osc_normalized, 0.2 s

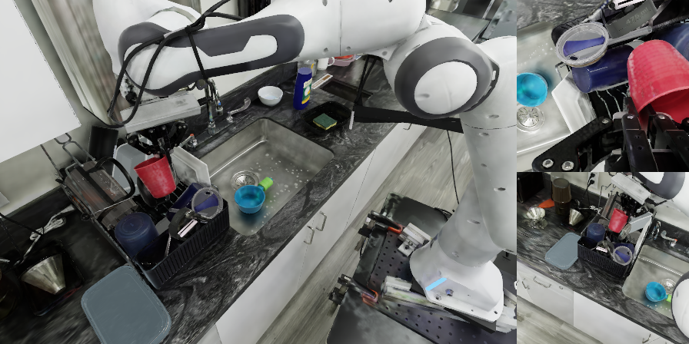R 667 255 316, -5 5 -100, 50 87 2, 6. Camera 219 557 784, 37 -59 -72, -84 -54 0

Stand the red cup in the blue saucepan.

[-0.002, -0.151, 0.086, -0.001, -0.036, 0.095, 1.00]
